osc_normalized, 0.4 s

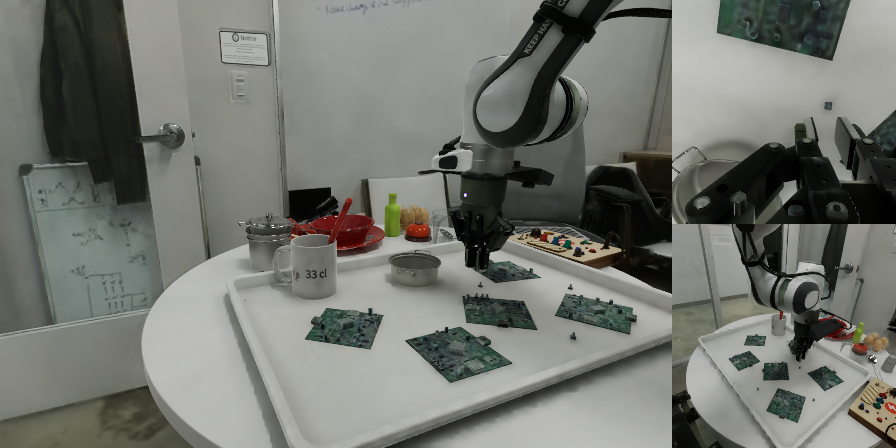R 593 -54 53, 2 0 -100, -100 7 -2, 18. Camera 129 497 305, 84 -47 -25, -49 -87 -2

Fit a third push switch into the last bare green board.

[-0.003, -0.002, -0.080, 0.001, 0.002, -0.005, 0.60]
